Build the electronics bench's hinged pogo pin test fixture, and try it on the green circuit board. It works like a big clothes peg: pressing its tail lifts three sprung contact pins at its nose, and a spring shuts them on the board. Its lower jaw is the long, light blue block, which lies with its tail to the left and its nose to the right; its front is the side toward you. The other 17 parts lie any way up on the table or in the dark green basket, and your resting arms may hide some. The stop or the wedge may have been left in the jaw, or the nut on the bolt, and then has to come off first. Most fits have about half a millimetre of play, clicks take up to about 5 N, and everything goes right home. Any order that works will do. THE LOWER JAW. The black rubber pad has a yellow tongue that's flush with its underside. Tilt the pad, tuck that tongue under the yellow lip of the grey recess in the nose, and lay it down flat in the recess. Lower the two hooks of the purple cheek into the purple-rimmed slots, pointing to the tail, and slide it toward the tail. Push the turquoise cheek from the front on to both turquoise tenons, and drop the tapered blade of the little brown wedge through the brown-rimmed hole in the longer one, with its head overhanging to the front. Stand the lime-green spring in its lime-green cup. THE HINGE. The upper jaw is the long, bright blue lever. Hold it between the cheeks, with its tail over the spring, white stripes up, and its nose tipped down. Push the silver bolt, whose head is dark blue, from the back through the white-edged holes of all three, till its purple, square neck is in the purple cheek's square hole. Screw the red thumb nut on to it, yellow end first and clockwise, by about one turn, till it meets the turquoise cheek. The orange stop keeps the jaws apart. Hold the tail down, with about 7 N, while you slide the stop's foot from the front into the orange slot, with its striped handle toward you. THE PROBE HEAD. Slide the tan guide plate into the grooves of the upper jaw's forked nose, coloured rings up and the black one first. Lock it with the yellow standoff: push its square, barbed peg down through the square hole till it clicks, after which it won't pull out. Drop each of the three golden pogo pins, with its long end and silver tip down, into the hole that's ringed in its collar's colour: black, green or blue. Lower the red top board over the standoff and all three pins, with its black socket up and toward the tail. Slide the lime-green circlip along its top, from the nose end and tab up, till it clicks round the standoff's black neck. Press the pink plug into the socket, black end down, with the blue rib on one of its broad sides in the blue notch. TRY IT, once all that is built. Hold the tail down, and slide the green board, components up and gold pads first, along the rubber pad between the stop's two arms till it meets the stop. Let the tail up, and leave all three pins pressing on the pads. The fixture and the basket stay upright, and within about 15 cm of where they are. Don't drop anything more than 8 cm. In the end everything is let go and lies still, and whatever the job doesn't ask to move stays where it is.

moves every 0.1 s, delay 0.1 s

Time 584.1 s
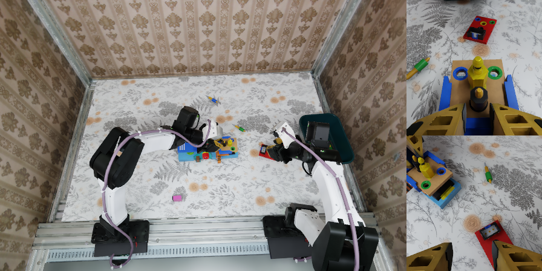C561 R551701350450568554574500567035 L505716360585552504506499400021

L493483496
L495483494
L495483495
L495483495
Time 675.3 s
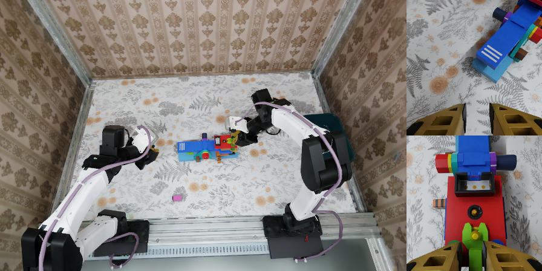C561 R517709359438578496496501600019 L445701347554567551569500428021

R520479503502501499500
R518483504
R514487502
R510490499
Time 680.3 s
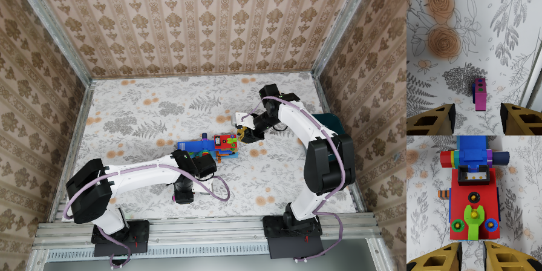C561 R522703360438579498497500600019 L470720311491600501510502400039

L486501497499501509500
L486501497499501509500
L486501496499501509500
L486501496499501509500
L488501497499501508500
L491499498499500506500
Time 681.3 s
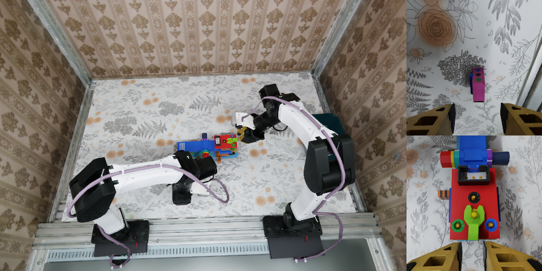C561 R522703360438579498497500600019 L467721310482598500508501400039

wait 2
L505511503501500497500
L508520505501499495500
L509523506502499494500
L504526504501499496500
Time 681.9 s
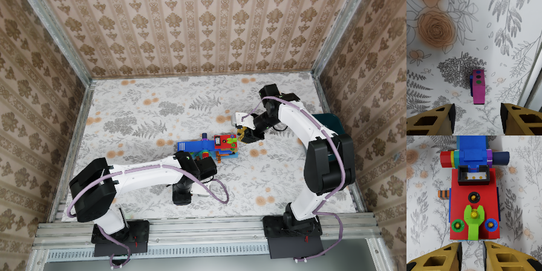C561 R522703360438579498497500600019 L467723310484599501508502400039

L501525502500499498500
L498524501
L499521501499500499500
L499518502
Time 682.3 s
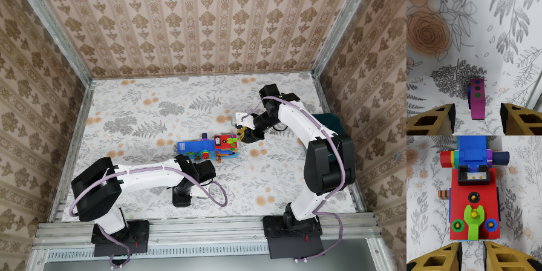C561 R522703360438579498497500600019 L466728309483599500508502400039

L500517502499500499500
L498518502
L498518502499499500500
L498515502
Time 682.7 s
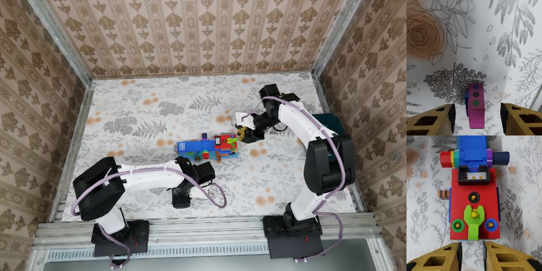C561 R522703360438579498497500600019 L465730309482598500508501400039

L499514502
L498513502
L498513502
L499511502
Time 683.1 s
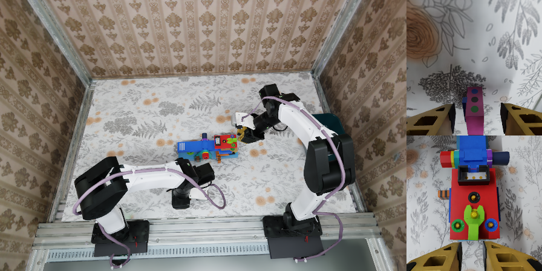C561 R522703360438579498497500600019 L465732309482598500508501400039

L500510503
L499509503
L499509502
L499509502
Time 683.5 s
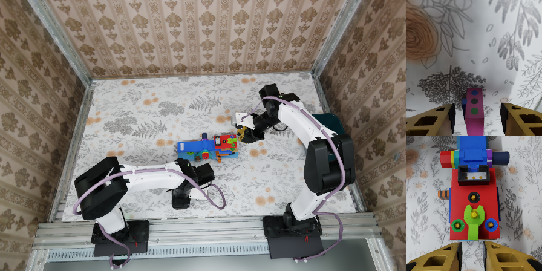C561 R522703360438579498497500600019 L465732309482598500509501400039

L500508502
L501505502
L501502501
hold
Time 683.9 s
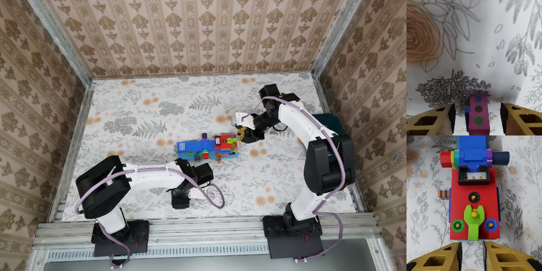C561 R522703360438579498497500600019 L464734310483599500510502400039

hold
hold
L500499500499501501467
L500499500499500501467
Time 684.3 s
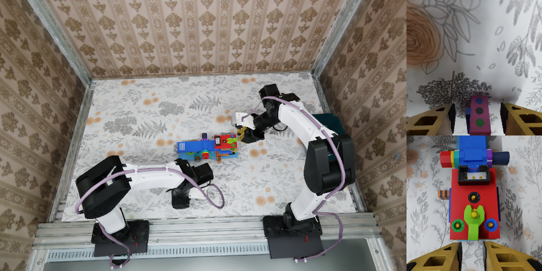C561 R522703360438579498497500600019 L464734310483599500509502400023

L500499500499500501484
L500499500499500500490
L500499500499500500490
L500499500499500500490
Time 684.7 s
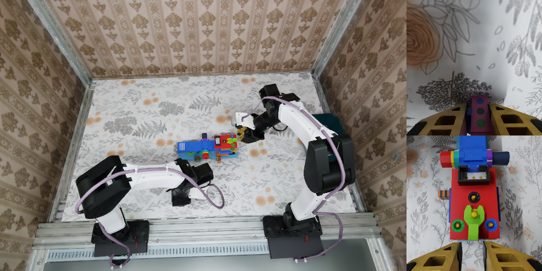C561 R522703360438579498497500600019 L464734310483599500509501400017

hold
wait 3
R504494503501505501500 L492486497498501505490
R508488505502510503500 L484474495496501509490
R508487505502511503500 L483471495495502510490
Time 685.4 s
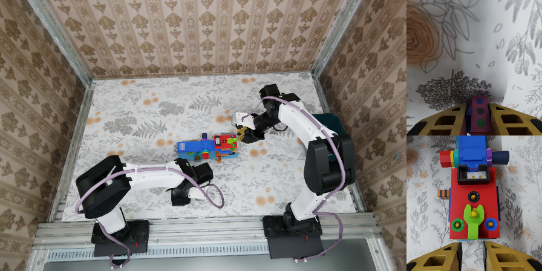C561 R523704360438579499500501600019 L463733310481598498508500400017

R510483503503513504500 L496471505499500504490
R510482501504513504500 L509473514502499499490
R513483498503514504500 L521473522505498495490
R510485500503512504500 L519478519505499495490
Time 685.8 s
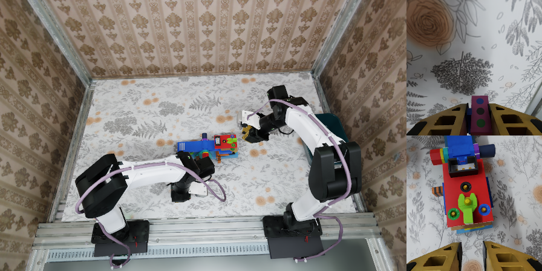C561 R527701360437578509512499599019 L467725313482598498510500400017

R515486498504515505500 L518480520508496494490
R520488495504519506500 L517480521511492492490
R526490492504523507500 L517478523515488488490
R527489493505525507500 L518476524518484485490
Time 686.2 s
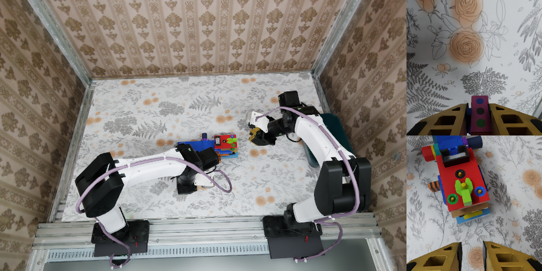C561 R535700357438576521530498595019 L471722319488599504513506401017

R526492495505525507500 L519473524521482481490
R526494495504525507500 L519470524522481479490
R524496495504525506500 L518472523522480479490
R523497495503524506500 L519473524522480479490
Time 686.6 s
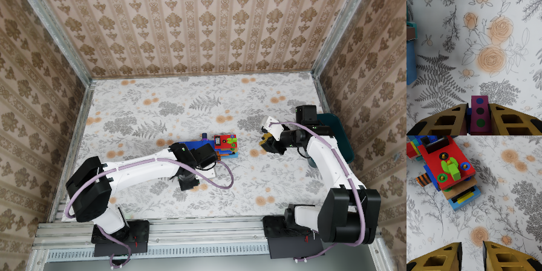C561 R545701352442572538554499584019 L474716324499598519529518406017

R519497496503522505500 L519473524522480478490
R517497499503520504500 L521471524523480477490
R512496500503516503500 L522469523524481476490
R509496500503513502500 L523467524524480475490
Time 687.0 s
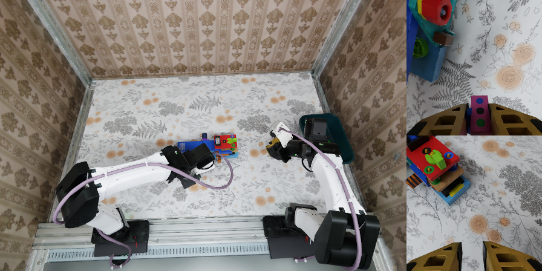C561 R549702349447569549569502573019 L477712329507593536547529416017

R506495503503509501500 L523466524524480475490
R505495505503506500500 L523464525524480474490
R505494507503504499500 L522464524524480473490
R505495506503503499500 L521462524524480473490
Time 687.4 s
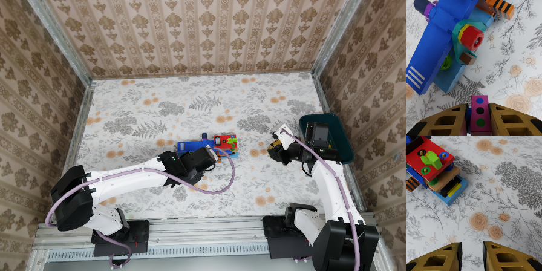C561 R550702348448568551572504569019 L480709335512584553563535430017

R505495506503503499500 L521461523524480472490
R504495506504503499500 L521459523524480471490
R503495505503502498500 L520460522524479471490
R502496504503502499500 L519460522524479470490
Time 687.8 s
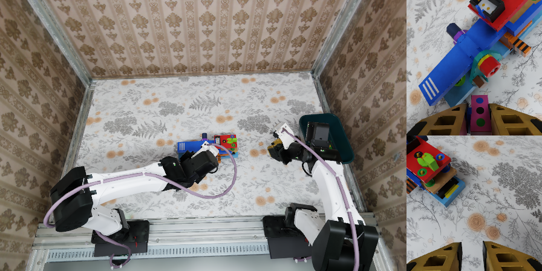C561 R551701349449568553574502568019 L484704340515571569577535447017

R501498502 L518461521524479470490
L516465520523480472490
L516469518523480472490
L515471517522480473490
